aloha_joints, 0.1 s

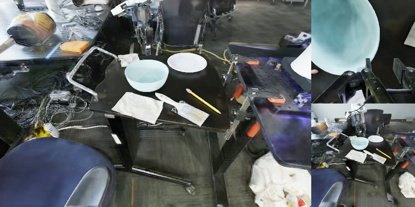R joints 12 46 -32 -104 44 123 100, 561 -139 95, -13 26 -96, 51 -81 -29, 40. Camera 439 463 386, 10 -71 -70, -99 -13 -1
[0.204, 0.808, -0.563, -1.815, 0.766, 2.154, 1.752, 0.45]

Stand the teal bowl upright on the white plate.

[0.251, 0.820, -0.568, -1.794, 0.739, 2.188, 1.799, 0.45]
